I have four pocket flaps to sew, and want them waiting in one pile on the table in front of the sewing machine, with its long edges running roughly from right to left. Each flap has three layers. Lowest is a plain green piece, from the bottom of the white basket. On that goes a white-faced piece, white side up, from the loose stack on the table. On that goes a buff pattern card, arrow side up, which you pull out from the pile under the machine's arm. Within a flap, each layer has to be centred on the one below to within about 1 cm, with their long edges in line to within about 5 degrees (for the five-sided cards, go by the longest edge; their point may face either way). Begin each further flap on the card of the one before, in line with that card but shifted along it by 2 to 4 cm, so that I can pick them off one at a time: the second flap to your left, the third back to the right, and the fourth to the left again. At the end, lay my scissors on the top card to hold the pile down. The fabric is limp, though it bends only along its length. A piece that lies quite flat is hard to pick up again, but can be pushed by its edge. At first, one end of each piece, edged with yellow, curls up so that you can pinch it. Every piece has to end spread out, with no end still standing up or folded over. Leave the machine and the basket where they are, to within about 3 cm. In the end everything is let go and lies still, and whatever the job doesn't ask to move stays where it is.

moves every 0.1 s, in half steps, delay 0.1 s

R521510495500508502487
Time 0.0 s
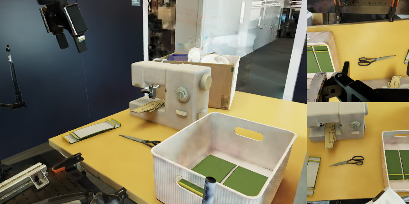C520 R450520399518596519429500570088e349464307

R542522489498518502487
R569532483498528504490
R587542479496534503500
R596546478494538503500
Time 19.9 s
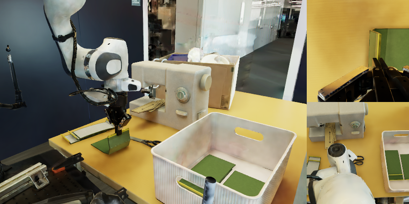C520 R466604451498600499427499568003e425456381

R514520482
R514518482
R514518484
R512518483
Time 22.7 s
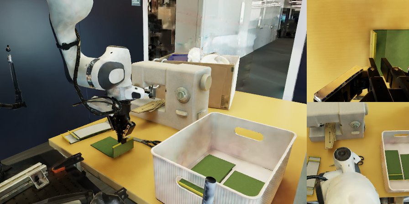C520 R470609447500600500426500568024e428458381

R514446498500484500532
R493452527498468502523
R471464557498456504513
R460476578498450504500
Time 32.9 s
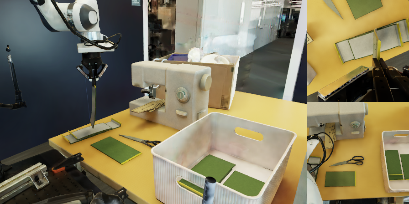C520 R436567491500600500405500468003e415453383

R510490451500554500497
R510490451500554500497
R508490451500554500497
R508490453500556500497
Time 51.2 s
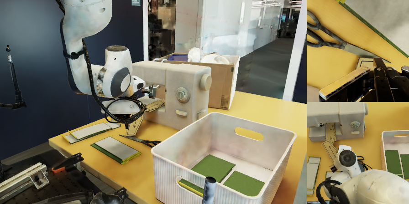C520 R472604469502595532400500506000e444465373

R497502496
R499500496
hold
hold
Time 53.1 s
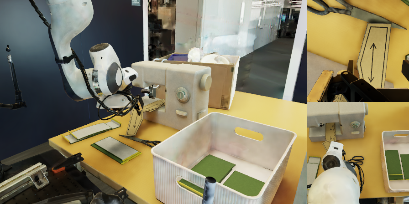C520 R476597485525587543404515524086e424464393

R508518535501506494500
R506524535501504494500
R506528533501504494500
R506530531501504494500
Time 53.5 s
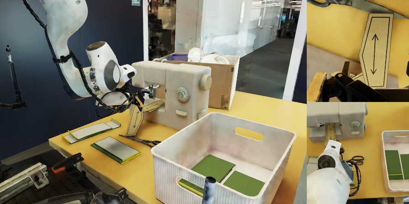C520 R477595488529585544406518528088e419464397

R504530533501504494500
R504530529
R503530525
R502532518
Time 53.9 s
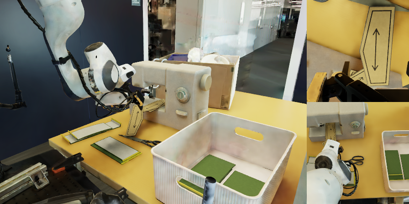C520 R477595490532584545407519531088e416466399

R502532514
R502532512
R500532512
R500528512
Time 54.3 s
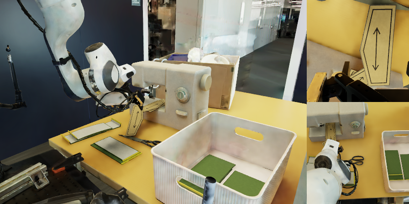C520 R477596491532584544407519530088e416467401

R501522510
R501510506
hold
R500496500
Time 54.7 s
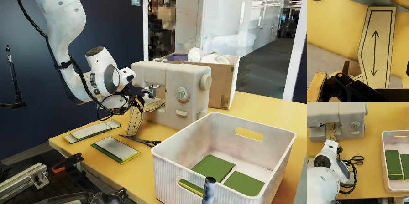C520 R478599493532584544407520530088e416469403

R498494498
R499496496
R497496496
R497496496
R497496496
R497496496
R497496496
R497496496
R500516502500500498500
R503530506
R505538509
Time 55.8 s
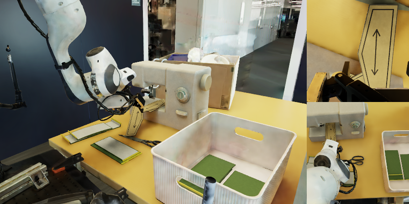C520 R478599493533584544407521530088e416470404

R508546515
R514548520
R519544525
R519538525
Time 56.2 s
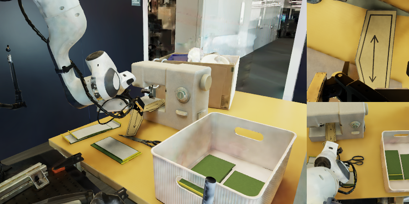C520 R477604493532584543407521529088e416473406

R519534523
R519530523
R519530523
R519530523
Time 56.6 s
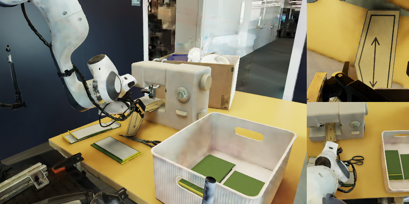C520 R478607494533584543407521529088e417475408

R518528520
R514524516
R512520514
R510518513
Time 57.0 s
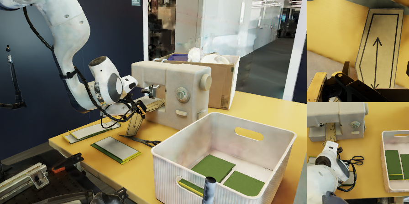C520 R479608495533584543407522529088e417477409

R511516511
R509516511
R507514511
R503512508
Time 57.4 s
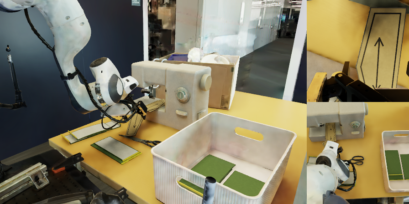C520 R480609496533584544407521530088e418479410

R501506506
hold
hold
R500496498
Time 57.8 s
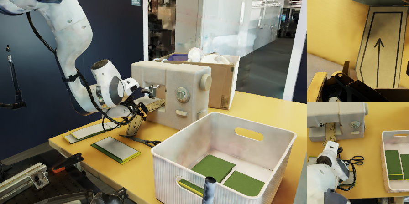C520 R481611497533583544407521531088e418480410

R499496496
R499498496
R499498496
R499498496
R499498496
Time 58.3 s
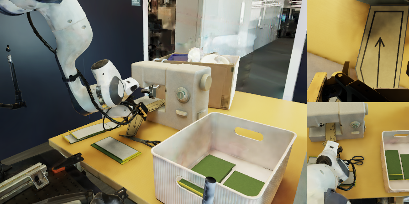C520 R481610497533583544407521530088e418480410

R499498496
R499498496
R499498496500502498460
R499498496500502500460
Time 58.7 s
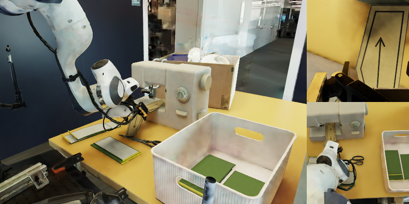C520 R481610497533583544407521530085e418480410

R497498496500500498460
R496498498500500498460
R496498498500500498460
R498498498498500500460
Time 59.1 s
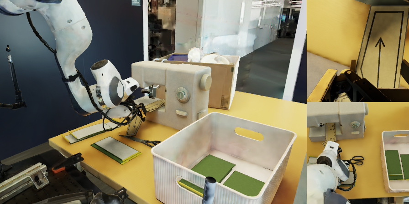C520 R481610497533583544407521530069e418480410

R500498498498500500460
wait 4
R498484498
R497470496
R488462480496492503490
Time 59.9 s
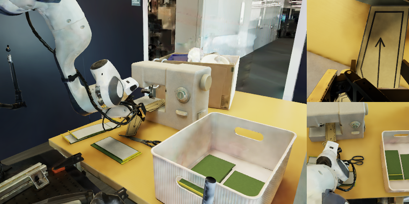C520 R481609497534583545407522530069e418479409

R482462467491482505490
R474470450485468508490
R474478438480458512490
R477480431478452511490
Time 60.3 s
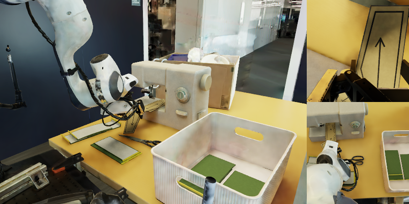C520 R477606492525587542404520517069e425473401

R479480431479450509490
R478482435479450507490
R472490438479450507490
R469496442477450505490
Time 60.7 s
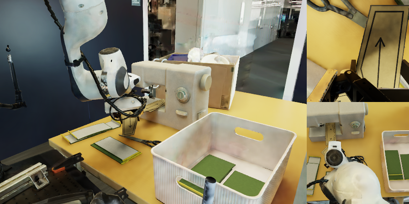C520 R473605481511593535402515490069e439468385

R471500444477452505490
R475504446479452503490
R478506449480454501490
R482510451480454499490
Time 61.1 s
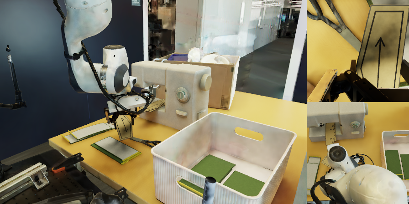C520 R468607470501597522408509463069e444467376

R484512454480456499490
R485512456480456497490
R487510456480456496490
R491514457481456494490
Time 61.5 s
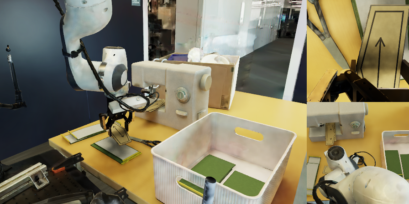C520 R463611461497600508419503441069e445466374

R495516461483460492490
R501510474489472493490
R507516493497484494490
R513518506501492496490
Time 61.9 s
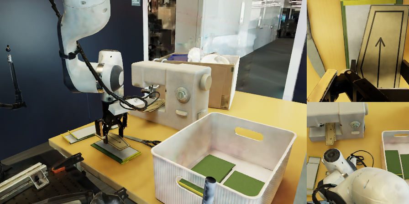C520 R460614454498600499431498428069e445467375

R519522512502496496490
R518524516
R518526520
R517526524506500497490
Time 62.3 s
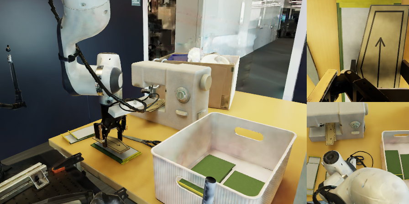C520 R459617452499600497433497426069e445467376

R519526529508502497490
R520524533508504497490
R520520537510506499490
R522516537510506499490
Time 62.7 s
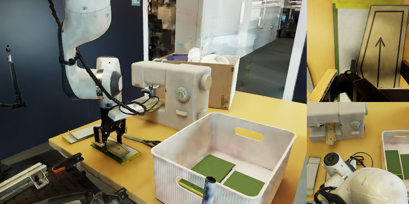C520 R459620451499600496434496425069e445468377

R521512539510506497490
R522508537510506497490
R520506537510506497490
R518506536510506497490
